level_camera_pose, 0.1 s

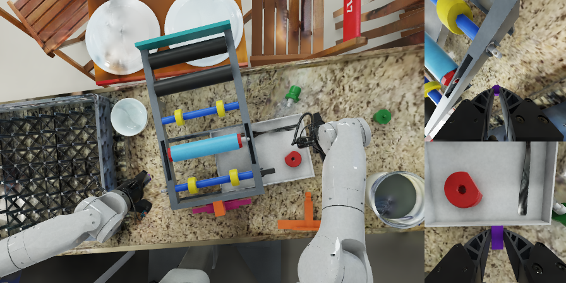R 202 1049 8, -11 99 -2, -20 0 98, 20. L -328 1003 -120, 18 94 28, -57 33 -75, 15. Camera 1101, -12 99 0, 99 12 0
R551762252489599498480500598020 L418751220518594528443533425015

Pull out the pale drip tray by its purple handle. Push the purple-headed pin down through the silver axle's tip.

R560763254490599498480500598000 L421747218532593521464532412000
